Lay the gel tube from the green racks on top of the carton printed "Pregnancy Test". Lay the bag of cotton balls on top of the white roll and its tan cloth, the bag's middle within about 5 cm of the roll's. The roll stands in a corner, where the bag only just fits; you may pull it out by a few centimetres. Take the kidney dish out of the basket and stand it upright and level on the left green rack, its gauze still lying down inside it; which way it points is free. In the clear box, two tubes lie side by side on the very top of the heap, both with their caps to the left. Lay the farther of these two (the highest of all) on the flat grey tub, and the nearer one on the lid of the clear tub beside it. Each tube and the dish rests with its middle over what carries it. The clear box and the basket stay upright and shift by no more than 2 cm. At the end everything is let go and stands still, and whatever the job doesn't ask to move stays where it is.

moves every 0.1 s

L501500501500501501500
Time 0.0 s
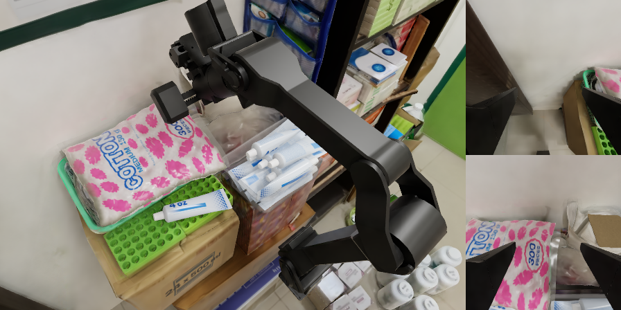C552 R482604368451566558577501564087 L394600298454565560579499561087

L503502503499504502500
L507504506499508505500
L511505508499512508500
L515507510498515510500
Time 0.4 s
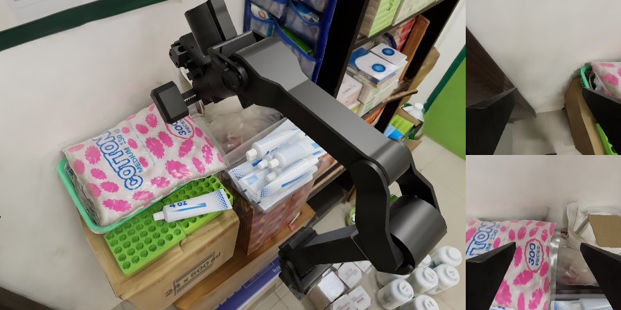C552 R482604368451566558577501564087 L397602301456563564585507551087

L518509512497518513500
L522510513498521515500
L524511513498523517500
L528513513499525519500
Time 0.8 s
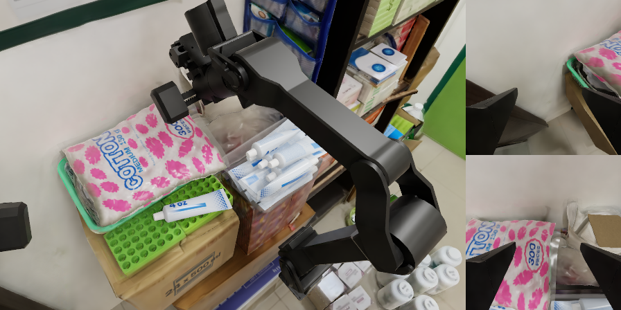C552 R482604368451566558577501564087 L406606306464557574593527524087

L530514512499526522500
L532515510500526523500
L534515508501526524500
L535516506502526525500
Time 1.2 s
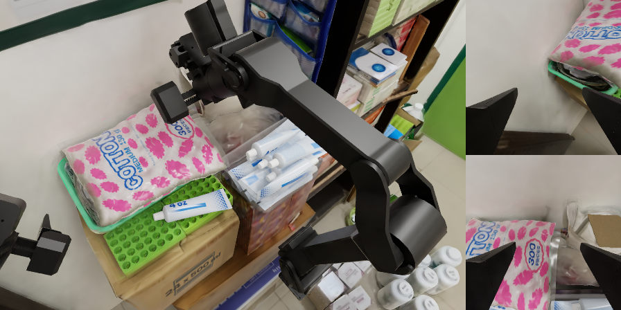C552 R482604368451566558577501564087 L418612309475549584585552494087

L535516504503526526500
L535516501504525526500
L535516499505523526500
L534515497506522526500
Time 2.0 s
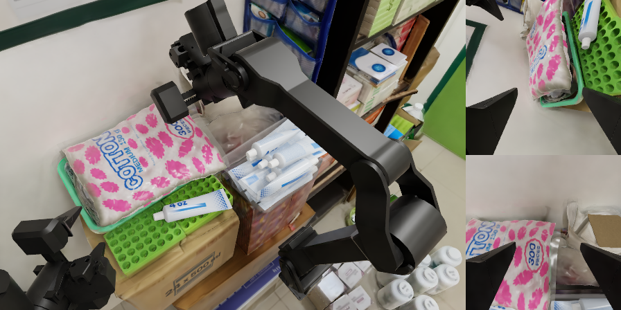C552 R482604368451566558577501564087 L444625307506530595520593470087

L520509492507512516500
L516507493506510513500
L511506495504507509500
L507503497502504505500
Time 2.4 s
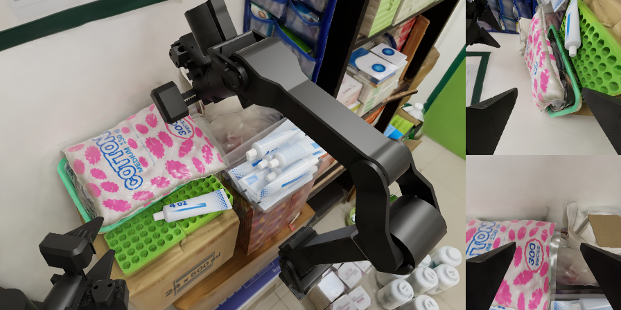C552 R482604368451566558577501564087 L451629304515524596497597476087

L503501499
hold
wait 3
R506500500499503502500 L502501505500500500480
R512500500499507504500 L503502510500500500480
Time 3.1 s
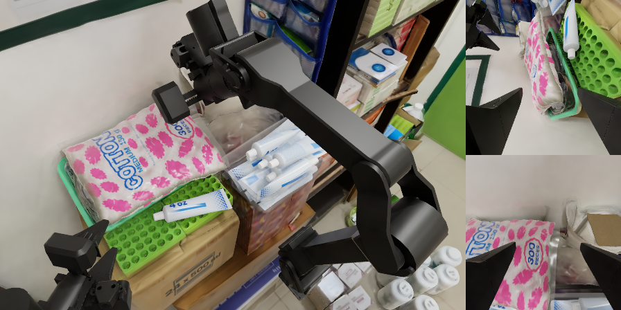C552 R484605368452565559578502562087 L452630305516524596496597476065

R515500499499509505500 L503501513501500500493
R514500499499509506500 L502502513500500500509
R514500499499508506500 L502502513
R514500499499508505500 L502502513
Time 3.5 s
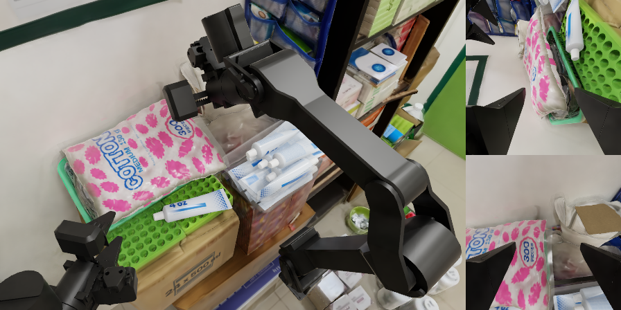C552 R489604368455562564585509552087 L453631310516525596496597476065

R514499499498508505500 L502502513
R515500500498509505500 L503502514
R514500499499509506500 L503501514
R514500499499508505500 L503501513
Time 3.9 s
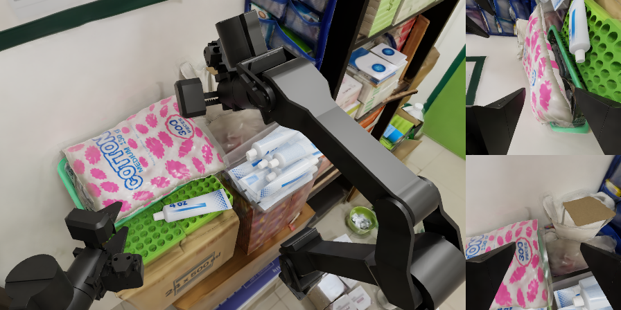C552 R495604367458561568590516541087 L455632316516525596496597476065

R514500499499508505500 L502503513
R515500499499509505500 L502502513
R514500499499509506500 L502502513
R514499499499509506500 L503503513
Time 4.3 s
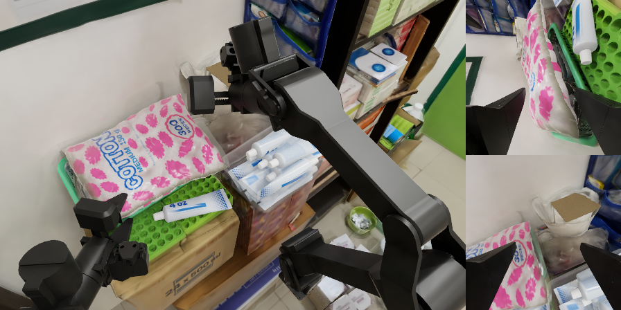C552 R500604367463559572593523529087 L455633321516525595496597476065

R515499499498508505500 L503502514
R515500499498508505500 L503502514
R514500499499509506500 L502502513
R513500499499509506500 L502502513
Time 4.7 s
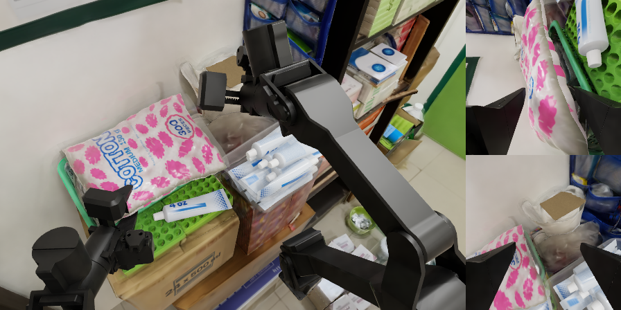C552 R506604367467558575594530518087 L456635326516525595496597476065

R514500500499508505500 L502502512
R515500500499508505500 L502501510
R515501499498508505500 L501501507500500500460
R515500499498509506500 L500501505500500500460
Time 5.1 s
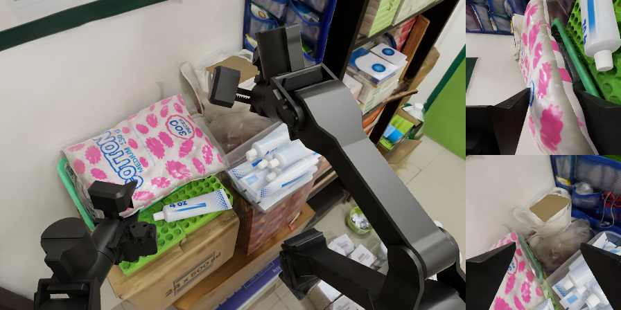C552 R512604367473557578593537506087 L457635330516524596496597476048

R515500499499509506500 L500499503500499500460
R514500499499509505500 L500501501500500500460
R514500498499508505500 L500500500500500500460
R514500499499508505500 L499501499500500500460
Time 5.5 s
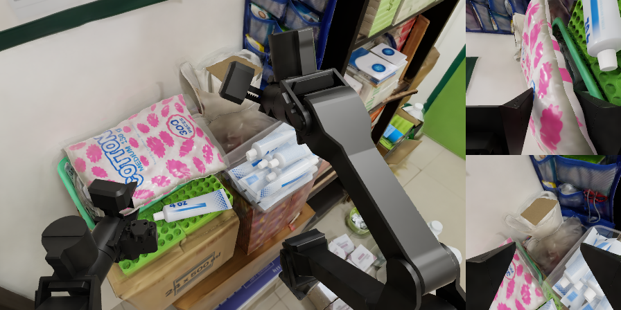C552 R518604366479556580590543494087 L457635330516524596496597476042

R514500499499508505500 L500499499
R514500499498509505500 L501497499
R515501499498509506500 L500492500
R515499499499509506500 L500488500
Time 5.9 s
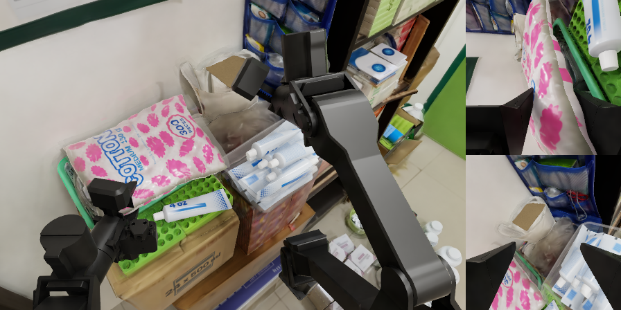C552 R523604366485556581585549482087 L457633330516525596496597476042

R515499499499508505500 L500486499
R513500498499508505500 L500485499
R514500498499509505500 L500486500
R513500499499508505500 L501486500
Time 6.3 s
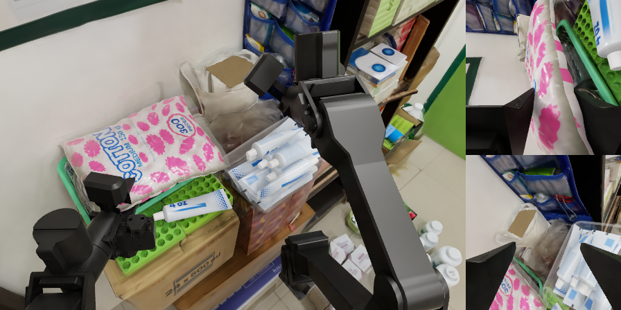C552 R528604365489556582580554473087 L457630330516526595496597475039

R515500499499508505500 L501484500
R515499499499508505500 L501483500
R514500499499509506500 L501484500
R514500499499509506500 L501484499
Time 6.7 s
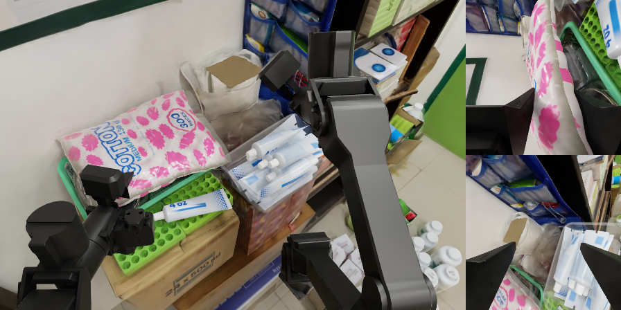C552 R535604365496557582570560462087 L458624329516526595496597474039

R514500499499508506500 L501484499
R515499499499508505500 L501483500
R513497499499509505500 L501484500
R512496499499509506500 L501484499
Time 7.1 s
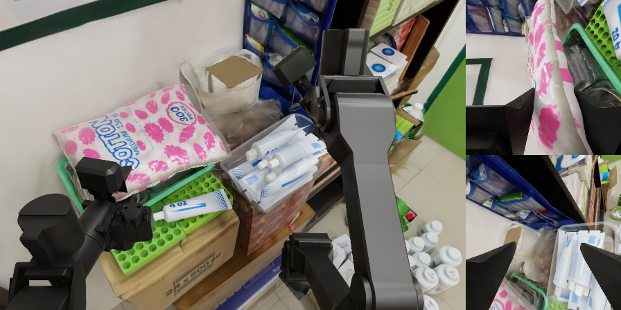C552 R540603364502558581561564453087 L459619329516526595496597474039

R508497499499506504500 L500489500
R509496499499506504500 L501489500
R509493499499508505500 L501486500
R511491499498510506500 L501483499
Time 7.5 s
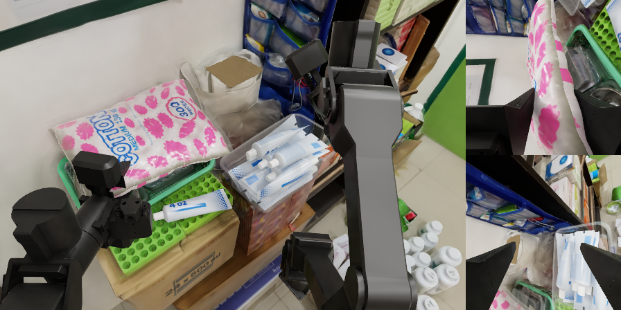C552 R544601364507560580551567446087 L459615329516526595496597474038

R510491499498510506500 L501482499
R512491499498510506500 L501482499
R511491499499510506500 L501483500
R511491499499510507500 L501483499
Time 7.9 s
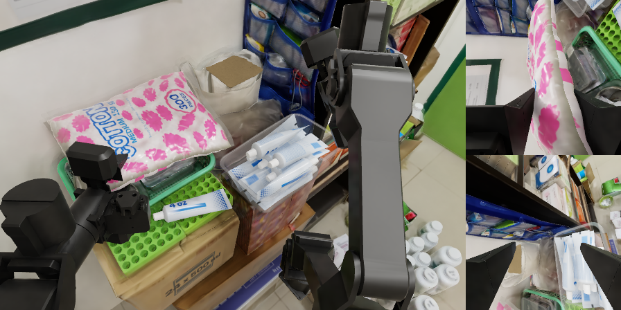C552 R548598364513563577537569438087 L460609329516526595496597474038

R510491499499509507500 L501483499
R507494499499506504500 L501488500
R502498500 L500494500
L500497500
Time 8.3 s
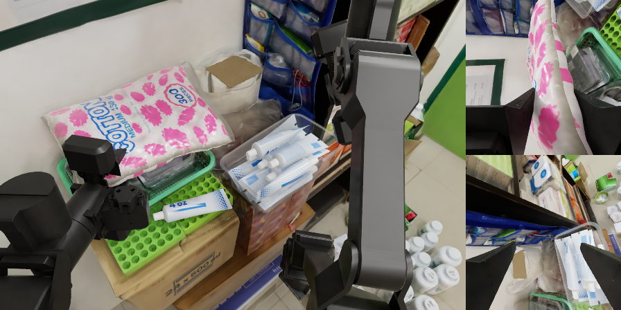C552 R550596363515564575529570435087 L460606328516526595496597475038

L500498500
L499498500
L499497500
L500498500
L500498500
hold
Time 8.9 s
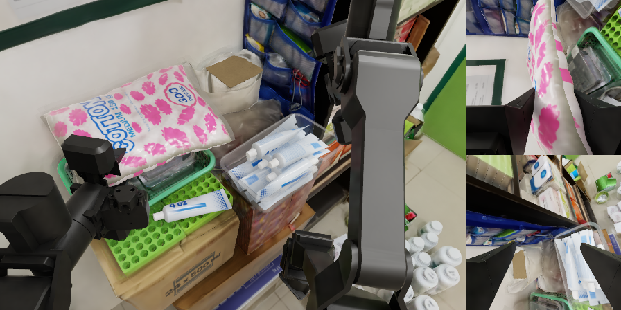C552 R550596363515564575529570435087 L460606328516525595496597475038

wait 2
L502499504
L507495514500499500490
L515492527500498500490
L523491538500496499490
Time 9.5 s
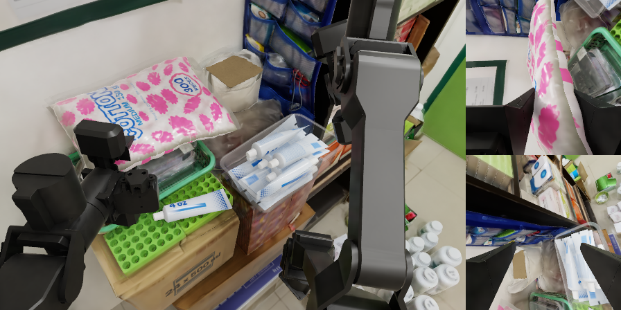C552 R550596363515564575529570435087 L464603336514525596496597475038

L533492546500496499490
L542496549501496499490
L550500548501495499490
L555505544501495498490
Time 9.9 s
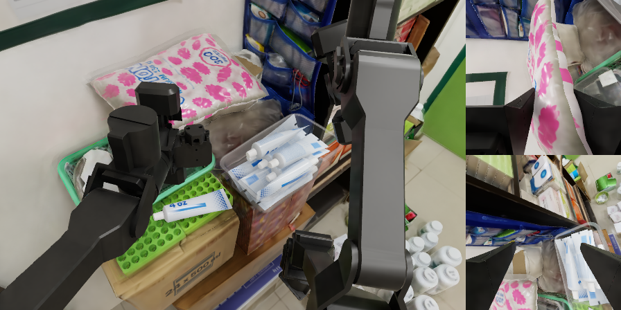C552 R550596363515564575529570435087 L482603355509524597499597476038

L555509537501496498490
L549511528502496499490
L539511519501497499490
L525507511
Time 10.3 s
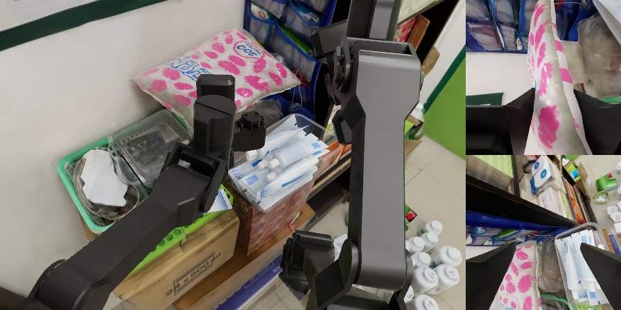C552 R550596363515564575529570435087 L500607365505522597501597477038

L509504505
hold
hold
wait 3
L501501505501499500490
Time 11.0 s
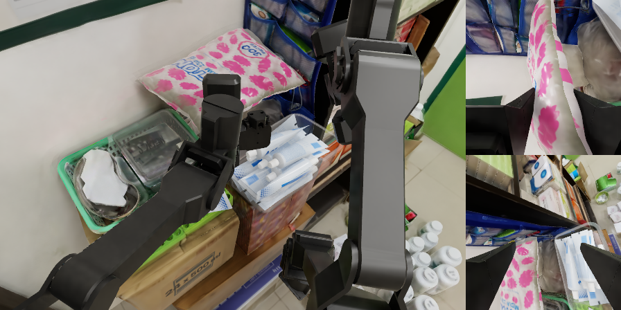C552 R550596363515564575529570435087 L502608366505522597501597478038

L502503509
L503504511
L503504512
L503503512
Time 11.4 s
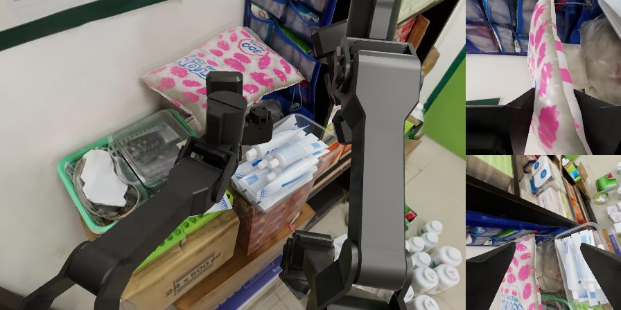C552 R550596363515564575529570435087 L503610371504522598502598478038

L503503512
L503503512
L503503512501500500490
L504505510
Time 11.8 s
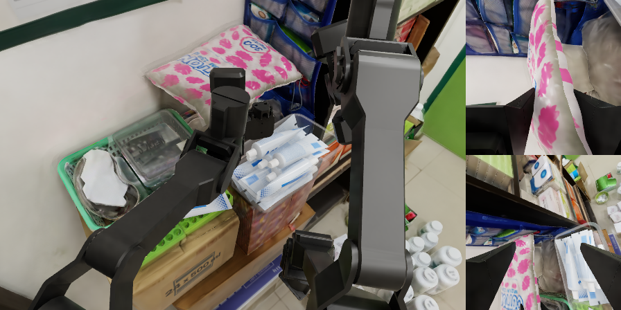C552 R550596363515564575529570435087 L504611375504521598502598479038

L503505510
L502505507
L501506505
L500508503
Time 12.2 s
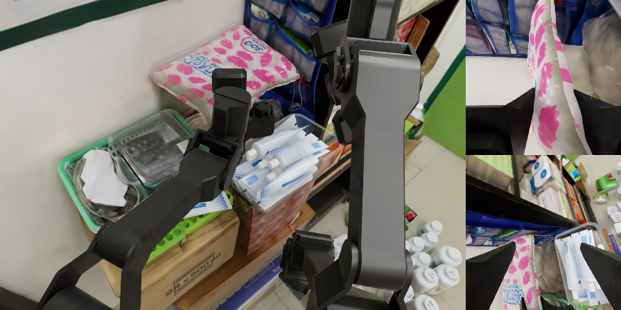C552 R550596363515564575529570435087 L504613378503521598502598479038

L500509502
L500507501
L501505500
L501503500499500501540
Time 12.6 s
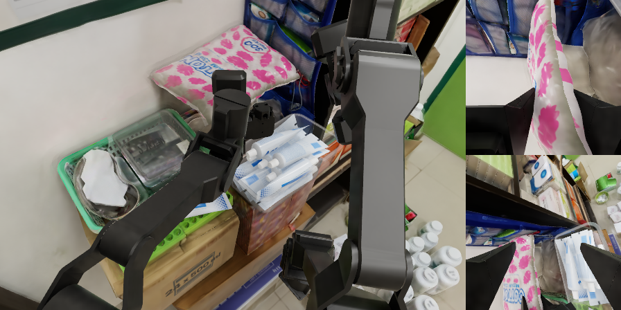C552 R550596363515564575529570435087 L505614378503520598502598480040

L500503500499499501540
L500504500499500501539
L500503500500500500518
hold
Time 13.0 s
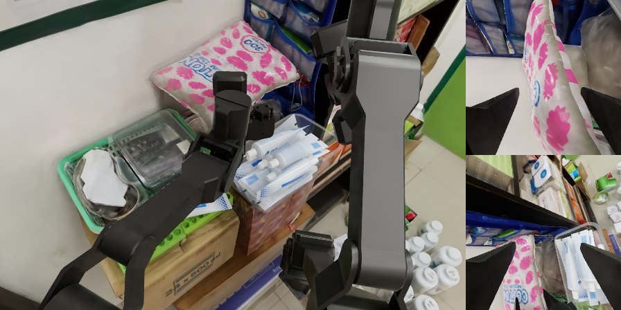C552 R550596363515564575529570435087 L505615378503520598502598480081

hold
hold
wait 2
L500500495500501500500
L500498489
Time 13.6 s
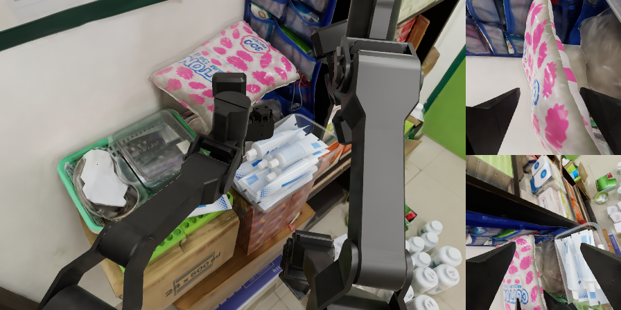C552 R550596363515564575529570435087 L504615377503521598501598479080

L500497486500502500500
L500496485
L500497485500502500500
L500497486500502500500
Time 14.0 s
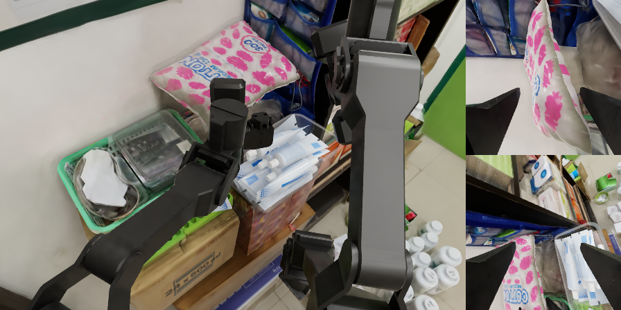C552 R550596363515564575529570435087 L504614372505521598501598479080

L500496486500503500500
L500495486
L501494486500503500500
L501493488
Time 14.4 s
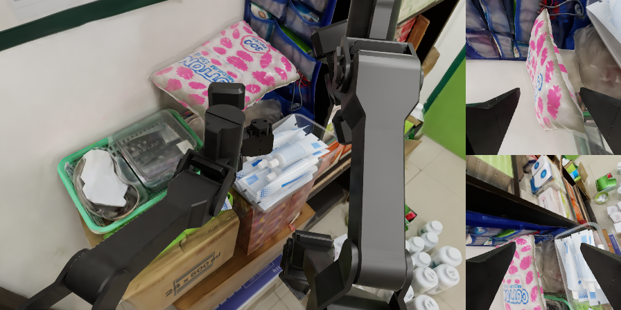C552 R550596363515564575529570435087 L504612366509520597501598479080

L501495493
L501495492500502500500
L501493490500503501500
L501491488500503500500
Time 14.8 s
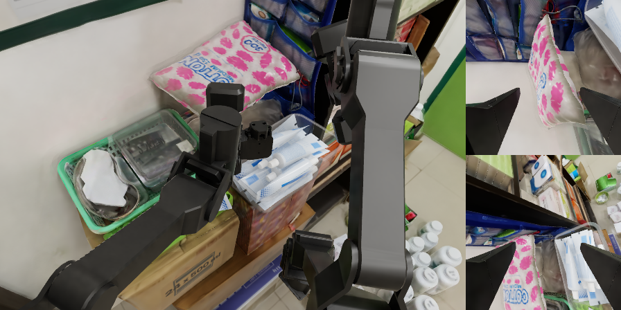C552 R550596363515564575529570435087 L504609363512520597499598480080

L502491489500503500500
L502492489500503500500
L501491489500503500500
L502491488500503500460
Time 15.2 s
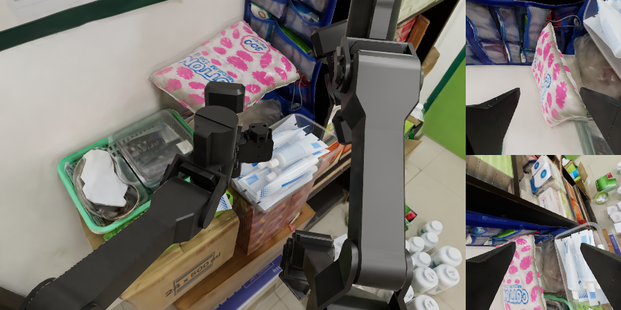C552 R550596363515564575529570435087 L505606359515520597499598480080

L501491488500503500460
L501495493500502500460
L501499498500501500478
hold
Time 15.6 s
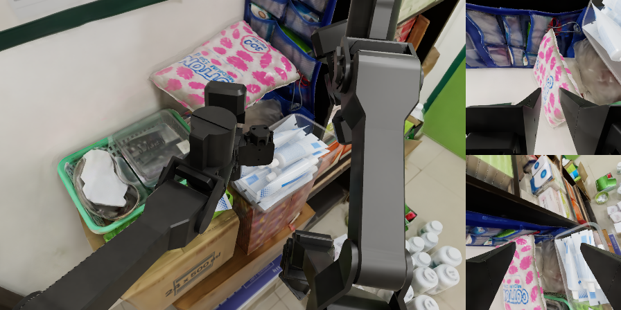C552 R550596363515564575529570435087 L506603356519520596498598480023

hold
hold
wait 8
L498501500499500499500
L493503501497499498500
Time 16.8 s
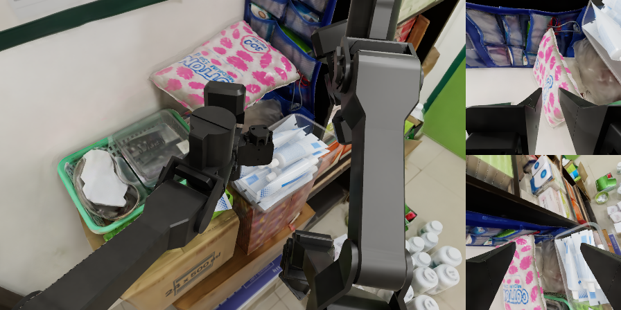C552 R550596363515564575529570435087 L506603356518520596498598479021

L486507501494497495500
L481508501492496491500
L474510501490495489500
L469513499488493486500
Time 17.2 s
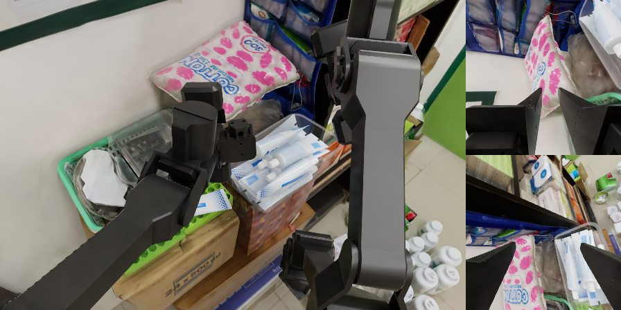C552 R550596363515564575529570435087 L496607356515530594512594468021

L464515497485491484500
L460518494483489482500
L457518491483487480500
L456518487482485478500
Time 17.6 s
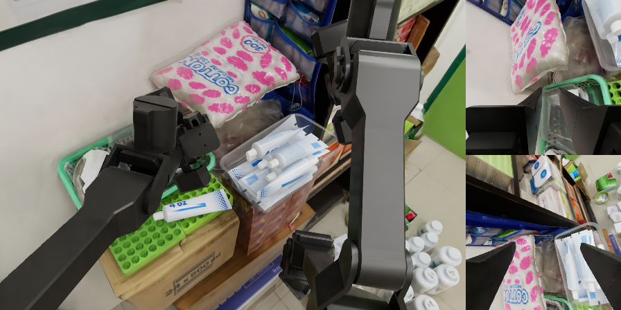C552 R550596363515564575529570435087 L480614354510548587542577452021

L455519482481483476500
L456519478481481475500
L457518474481479474500
L459517470481477474500
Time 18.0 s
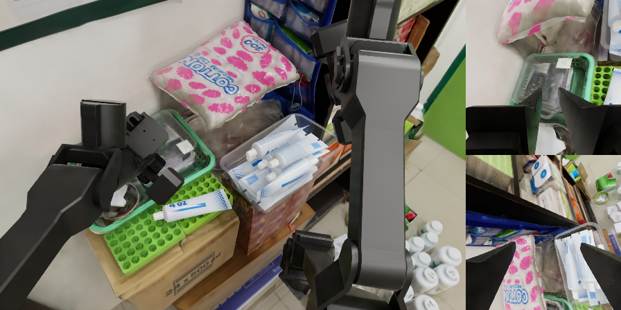C552 R550596363515564575529570435087 L462621345507567574577543454021

L462515467481476474500
L466514465482475475500
L470511464483475476500
L475508464484475477500
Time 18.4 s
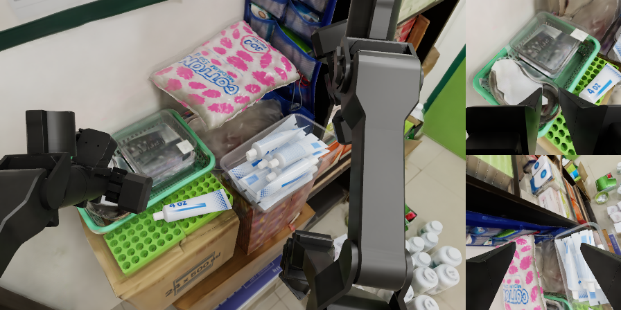C552 R550596363515564575529570435087 L448626331508581558598504480021

L479507465485475478500
L483505468487477481500
L487504471488479483500
L490502475490482486500
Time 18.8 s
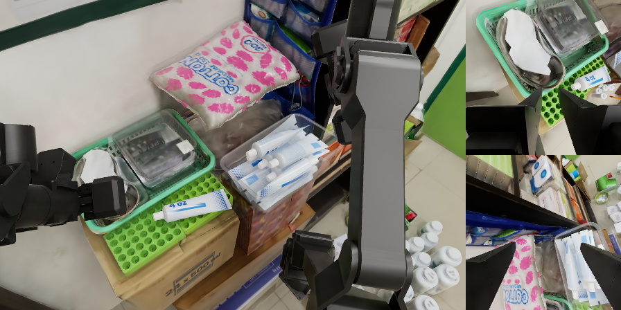C552 R550596363515564575529570435087 L441628319513588547597478513021

L493501479492485488500
L496500485494489492500
L498500491496494495500
L499499497499498498500
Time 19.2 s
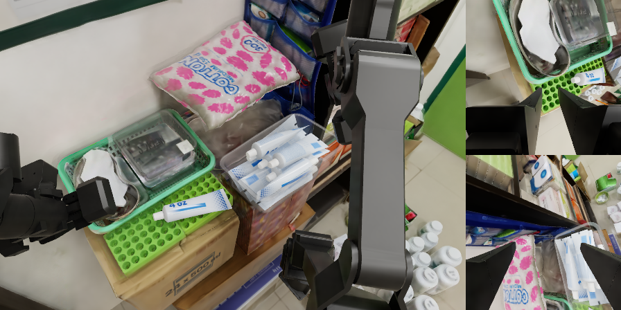C552 R550596363515564575529570435087 L439628313516589542592471527021

hold
hold
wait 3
R498501500
R493504501499499502500
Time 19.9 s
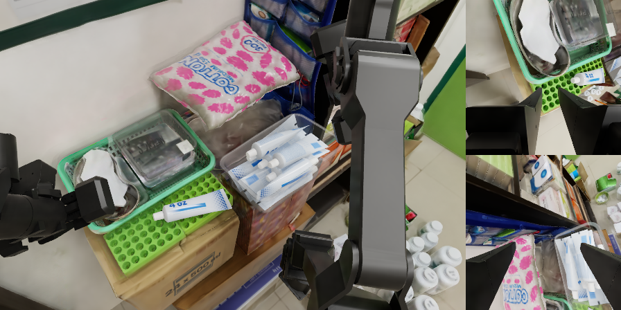C552 R550596364515564575530570435087 L439628313517589542591470527021

R486509502497498505500
R479512503495497507500
R472517502493496508500
R465520500492495509500
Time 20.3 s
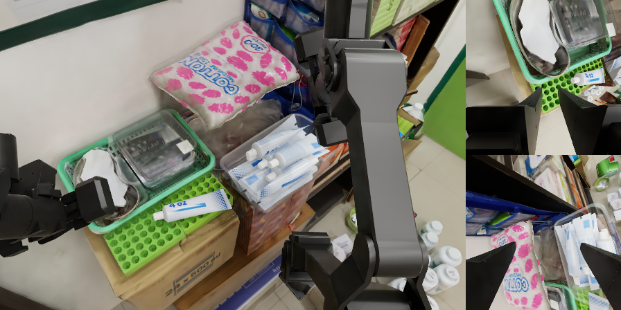C552 R540601364505570571527568431087 L439628313517589542591470527021

R461522498491496509500
R457523494490496509500
R455526489488496508500
R454527484487495507500
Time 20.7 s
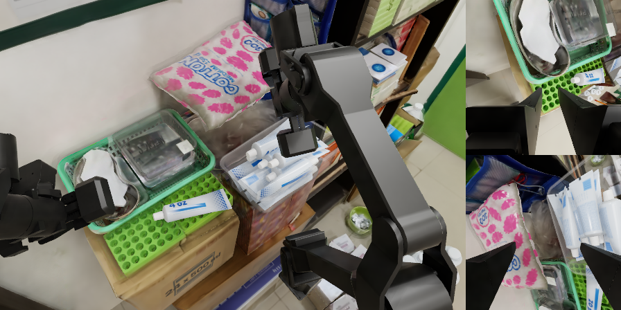C552 R523610361493580560524560423087 L439628313517589542591470527021

R454527479487496506500
R456526474487496504500
R459525470487496502500
R463525467488497500500
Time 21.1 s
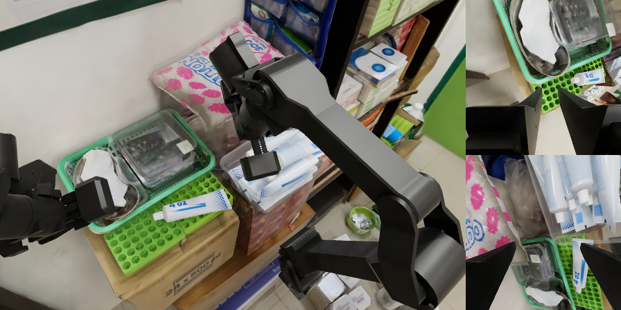C552 R505620350487588545526547416087 L439628313517589542591470527021

R467524465490497498500
R473522464491498497500
R478519464493498497500
R482518465494498496500
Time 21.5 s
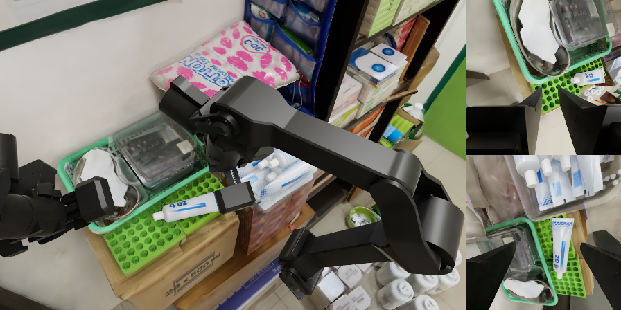C552 R495628335489593535531537412087 L439628313517589542591470527021

R486515468496498496500
R490513471497498496500
R494511476498499496500
R496509480499499496500
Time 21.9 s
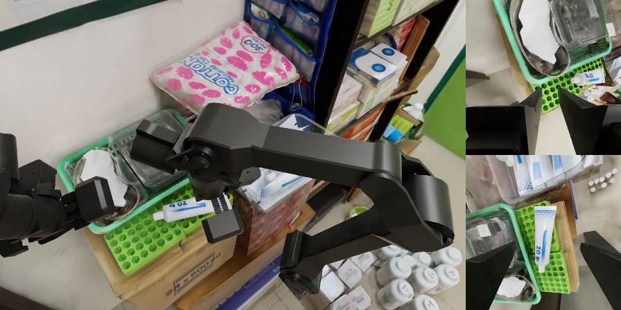C552 R491633325494595532535532412087 L439628313517589542591470527021

R497506486
R499504492
R500502497
hold
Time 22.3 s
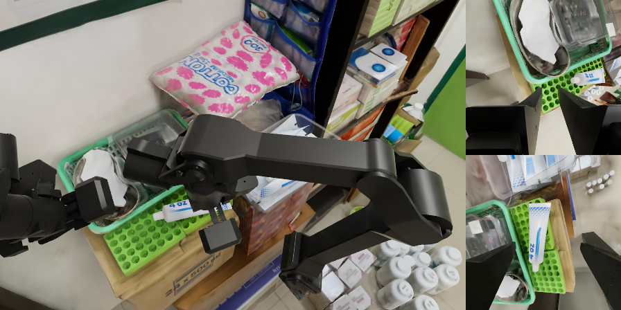C552 R491634322495595532536532412087 L439628313517589542591470527021

hold
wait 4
R497504502498499498473
R494508506496500497473
R493510507495500497486
